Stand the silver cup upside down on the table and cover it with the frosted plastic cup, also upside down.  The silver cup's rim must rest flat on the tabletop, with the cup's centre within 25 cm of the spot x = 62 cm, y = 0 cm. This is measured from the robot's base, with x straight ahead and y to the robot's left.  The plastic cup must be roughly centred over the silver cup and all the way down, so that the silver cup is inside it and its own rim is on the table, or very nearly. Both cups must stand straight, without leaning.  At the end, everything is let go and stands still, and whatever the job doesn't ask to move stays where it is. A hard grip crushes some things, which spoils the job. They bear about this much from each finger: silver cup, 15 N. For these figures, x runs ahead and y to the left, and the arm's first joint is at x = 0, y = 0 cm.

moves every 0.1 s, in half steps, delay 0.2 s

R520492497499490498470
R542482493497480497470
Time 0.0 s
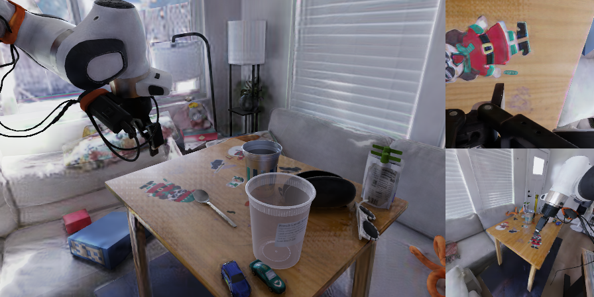C523 R448571427494594534428472564087e393484304

R567472488495470495474
R587462485494462493484
R577466492494468493494
R581466493494466491500
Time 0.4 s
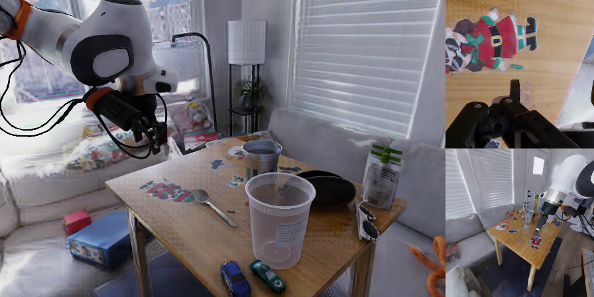C523 R454568425492594533421474556059e395484305

R583466493494462491500
R573470493494466493500
R582468491494464491500
R588466489494462491500
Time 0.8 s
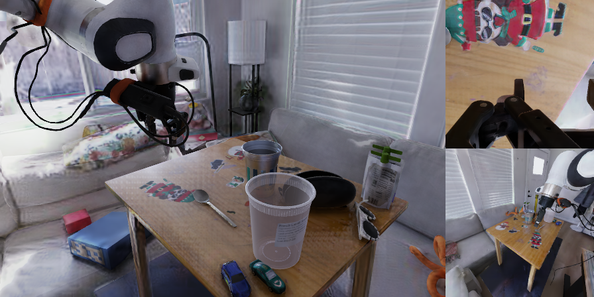C523 R464564423491595530412478542059e399484308

R578470492494466491500
R586472490494466491500
R592476488494464491500
R584480490496466493500
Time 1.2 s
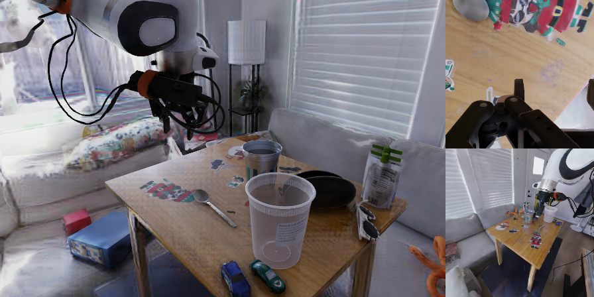C523 R475560421490596527406482528059e403484312

R592484488496466491500
R598488488496464491500
R592490488496466491500
R596490489496464491500
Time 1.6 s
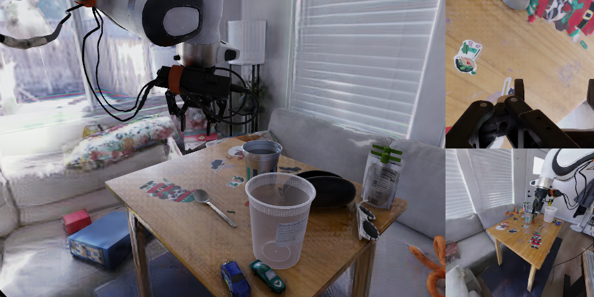C523 R486558419490596525402487512059e409485317

R600492488497462490500
R594490487498464492500
R600490486498464492500
R602490487500464492500
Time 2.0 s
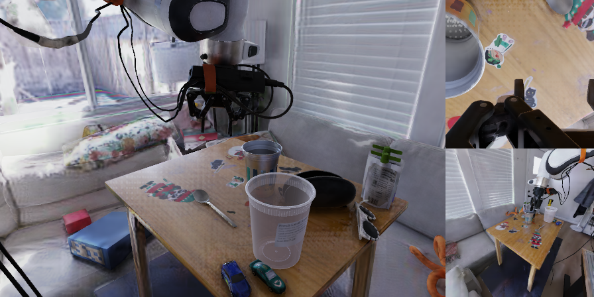C523 R499558417490597523401491495059e415487322

R594488489500466492500
R589490493500468494500
R579490495501470496500
R570488498501474496500
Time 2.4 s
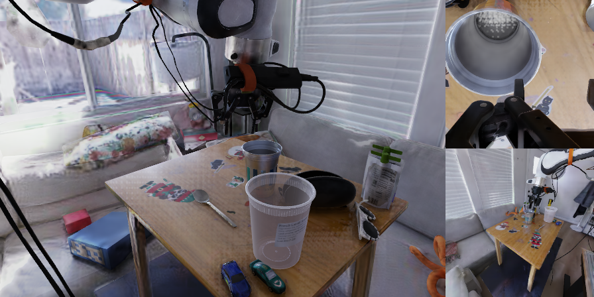C523 R512558414491597521402496479059e421490327

R560488501503476497500
R548488502504482499500
R540488502504484499500
R533488501502488499500
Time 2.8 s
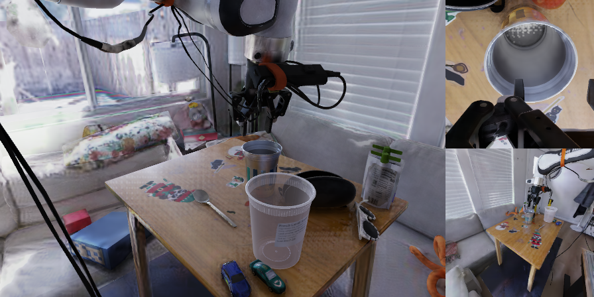C523 R520558413492598520405498468059e426493331

R531488500502488499500
R529488501502488499500
R529490501504490499500
R529490501504490501500
